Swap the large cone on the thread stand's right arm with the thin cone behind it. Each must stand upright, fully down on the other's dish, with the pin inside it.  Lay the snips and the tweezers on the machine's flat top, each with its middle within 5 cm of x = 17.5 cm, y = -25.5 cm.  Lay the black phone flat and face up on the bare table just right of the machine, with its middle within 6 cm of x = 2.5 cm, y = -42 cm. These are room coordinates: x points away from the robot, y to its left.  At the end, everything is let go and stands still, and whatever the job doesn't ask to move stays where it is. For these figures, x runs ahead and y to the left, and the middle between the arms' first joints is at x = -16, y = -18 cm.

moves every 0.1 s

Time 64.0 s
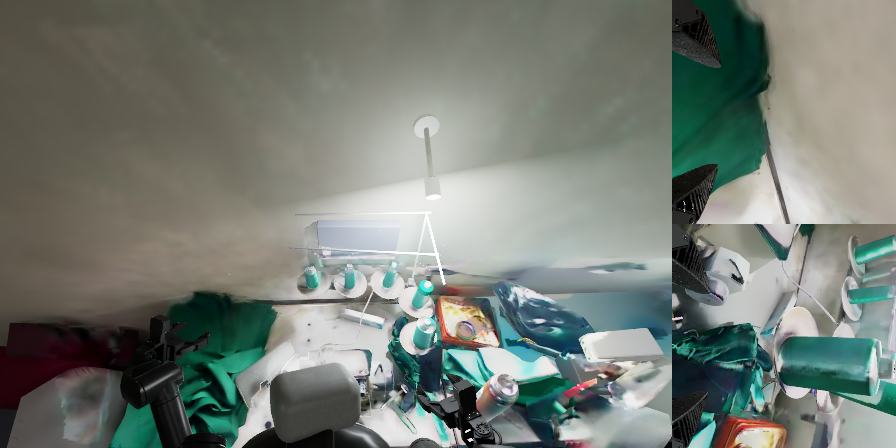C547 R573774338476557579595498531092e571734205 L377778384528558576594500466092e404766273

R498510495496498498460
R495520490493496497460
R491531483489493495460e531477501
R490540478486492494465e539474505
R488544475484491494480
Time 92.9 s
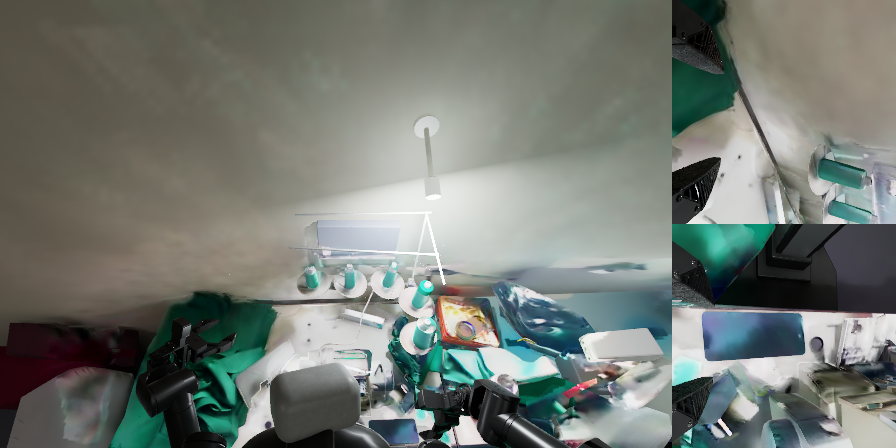C547 R566809315455589501503501600069e623696254 L410766379551548571582498443082e410769267

R531454530503510510500 L565482488505514498500
R530453530503509511500 L566482488505514497500
R530453530503509511500 L568482487505514496500
R530455532503509511500 L569485486504513495500
R528456534503509511500 L569486485504513495500e506502493
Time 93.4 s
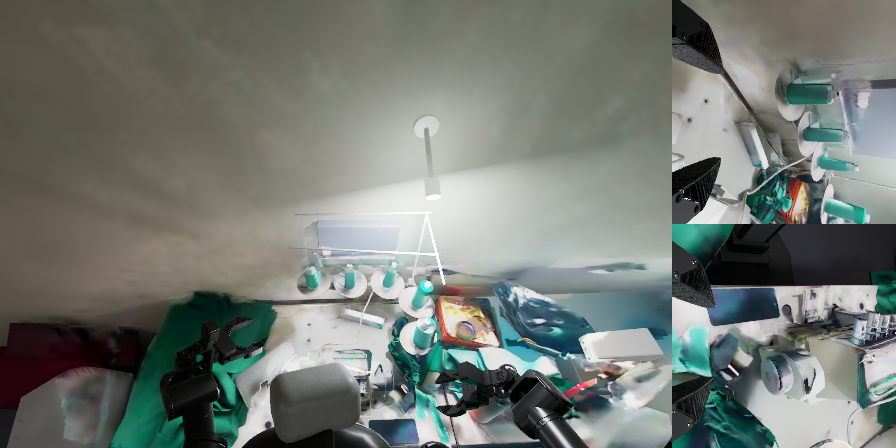C547 R579785328437577511518500598069e621695246 L443758372569539561566499425082e416770264

R526458537503509511500 L569487485504512495500e503501492
R524459539504508511500 L567490484503512496500
R522461542504507511500 L569490483503512495500
R521463544504508511500e504510520 L570490483503512495500
R517465547504507512500e504510525 L570490483503511495500e507501500
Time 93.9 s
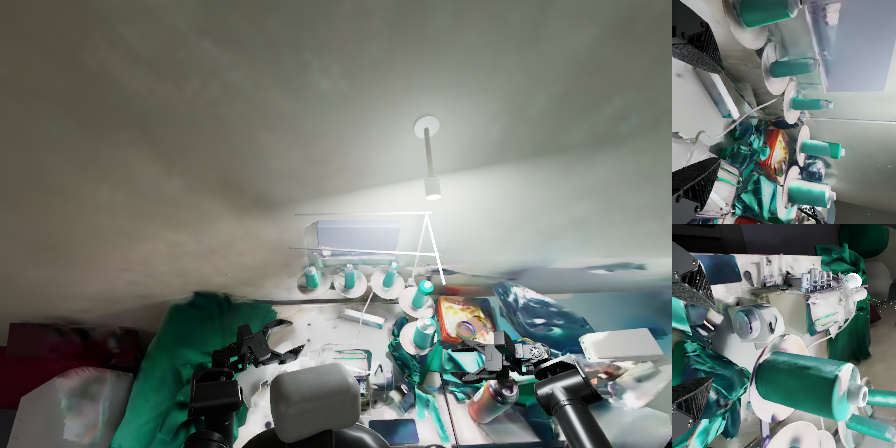C547 R589765348425561524531501595069e622698253 L476752365583529548551499414082e421772263

R515466548505507512500 L570490484503511495500e503501503
R510469551505507513500 L569492485503511496500
R506472551504507514500 L570492487502510495500
R499477552503506514500 L569494491501508495500
R495479552503505515500 L568495494501506495500e512501517
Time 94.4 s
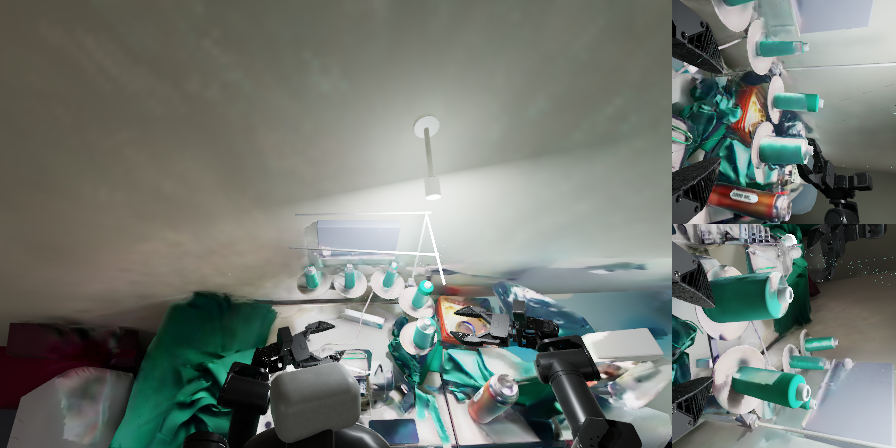C547 R591749374415537538542503591069e623700271 L510748359591520537538498408082e429772267

R492484548503504514500 L567496497500505495500e511500520
R492489543502504512500 L565499498500505496500
R494494529501503508500 L566499500499504496500
R496498518501502505500 L567500500499503496500
R500500508 L562498501499503496500e517495524
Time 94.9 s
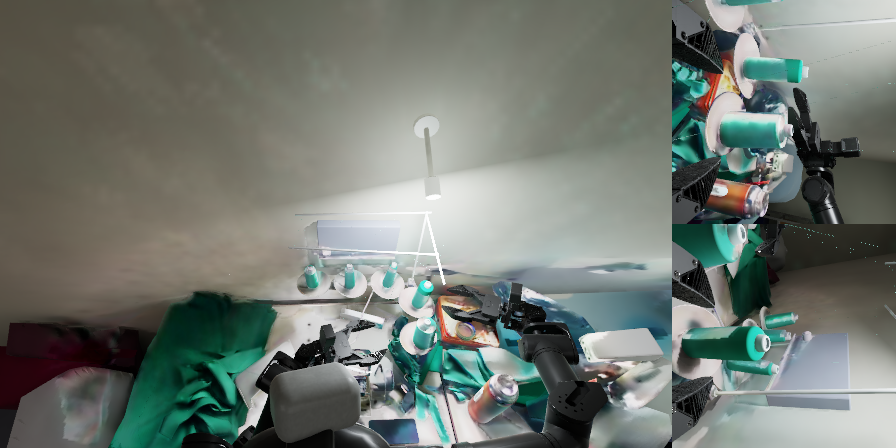C547 R588744391412521544546507589069e621701286 L542748360594513532533495406082e439772275

R500501502 L556499500499503497500e504494531
L537501502500502499500
L524503499
L511501500
L504499499
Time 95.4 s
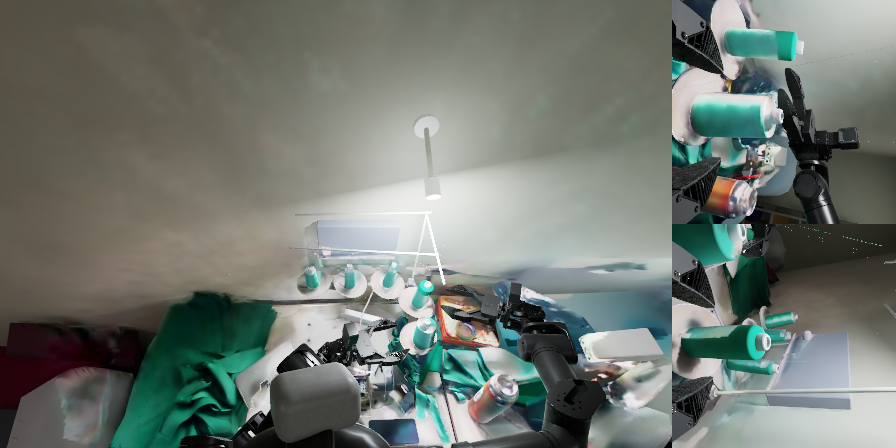C547 R587744391412521544546507589069e621701287 L555748360595511530531493405082e441770284

hold
hold
R493502504 L510500503
R484504508 L520501506
R473507511 L528503509
R468508513 L532504509
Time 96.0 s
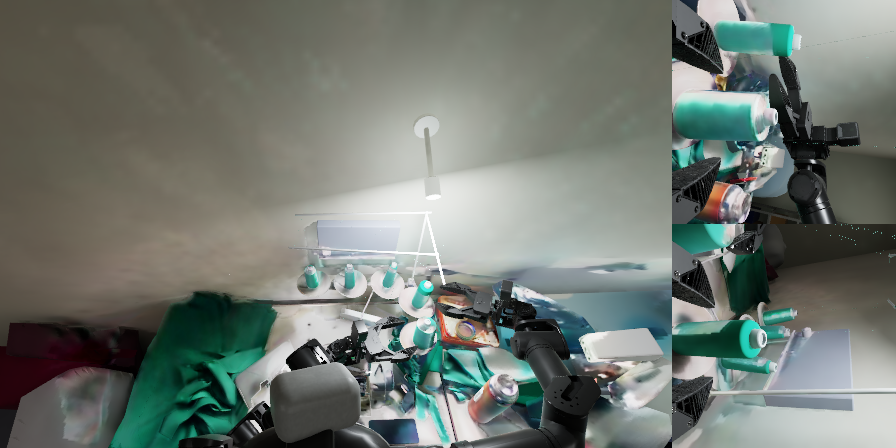C547 R581746395413520545547506588069e620701289 L564748363595511530531493405082e442767290

R471508511 L529504509
R475506508 L524505507
R483505506 L518504505
R486504504 L513503503
R492503502499499500460 L507501502501501500460
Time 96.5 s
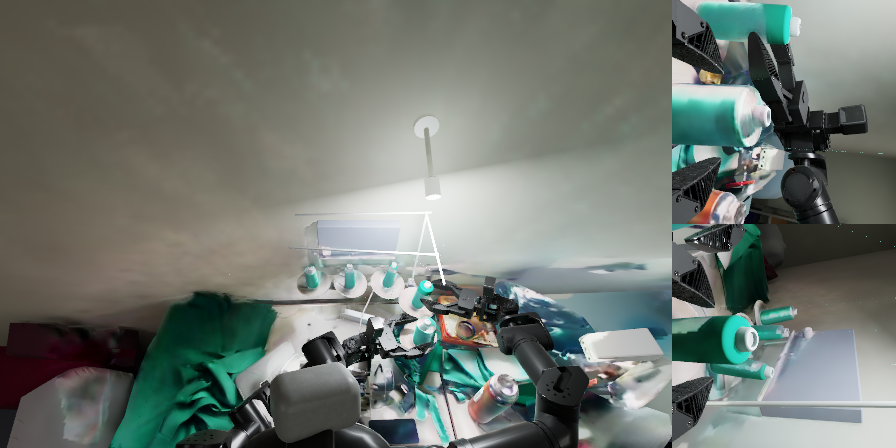C547 R572748399413521544546507588065e619701293 L573749365595511530531493405079e442762301

R496502500499499500460 L503501501501501500460
R499501500500500500460 L501501500500500500460
R499501500500500500460 L500501500500500500460
R499501500500500500460 L500501500500500500460
R499501500500500500460 L500500500500500500460
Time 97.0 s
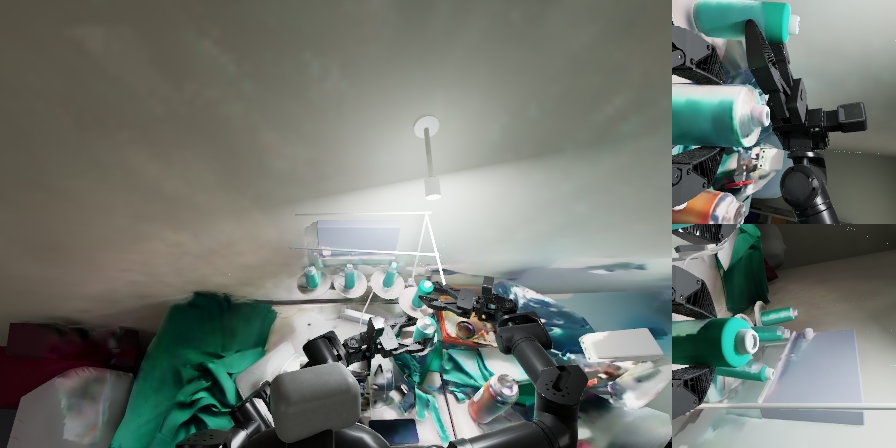C547 R572748399413521544546507588042e619701293 L574749365595511530530494405055e442762302

R499501500500500500460 L500500499500500500460
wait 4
R501492500 L499491501
R502483500 L499482501
R505463501 L498463504e496485523
R507448502 L498449505e496478532
